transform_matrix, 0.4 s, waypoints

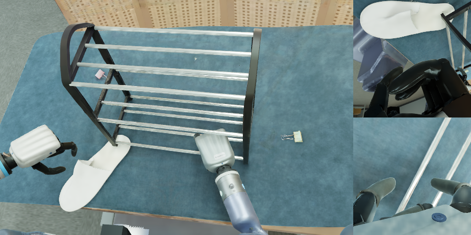R 345 -81 65, 18 31 -93, 86 41 31, 47, tips 8 99 121, 0 140 140, -12 84 85, -29 82 72, -45 83 62. L 250 264 171, -6 -46 -89, 84 -50 20, 35, tips -5 90 120, 9 122 145, 21 81 96, 34 87 76, 51 86 67. Camera 2 -197 893, 47 22 -85, 16 -97 -17
right matrix: -0.479 0.859 0.183 0.345 0.856 0.410 0.315 -0.081 0.195 0.307 -0.931 0.065; gripper: 0.047; thumb: 0.008 0.099 0.121; index: 0.000 0.140 0.140; middle: -0.012 0.084 0.085; ring: -0.029 0.082 0.072; little: -0.045 0.083 0.062
left matrix: 0.533 0.844 -0.061 0.250 0.735 -0.497 -0.461 0.264 -0.419 0.201 -0.885 0.171; gripper: 0.035; thumb: -0.005 0.090 0.120; index: 0.009 0.122 0.145; middle: 0.021 0.081 0.096; ring: 0.034 0.087 0.076; little: 0.051 0.086 0.067

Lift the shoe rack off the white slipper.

right matrix: -0.477 0.860 0.183 0.345 0.857 0.409 0.314 -0.081 0.195 0.307 -0.932 0.063; thumb: 0.008 0.100 0.120
left matrix: 0.487 0.866 -0.116 0.237 0.772 -0.489 -0.407 0.306 -0.409 0.109 -0.906 0.150; gripper: 0.042; index: 0.009 0.121 0.145
